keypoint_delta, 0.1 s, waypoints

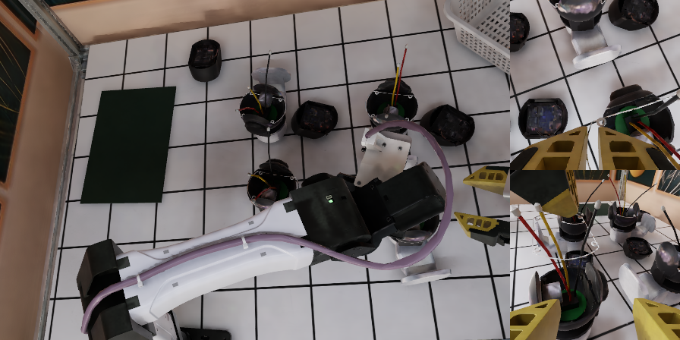R 168 725 231, -91 17 38, 37 -8 92, 47. L 42 696 244, 20 82 54, 94 0 -35, 4. Camera 877, -19 91 38, 98 20 0

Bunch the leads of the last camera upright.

R501501496498500498503499506 L501522498496499502504499499
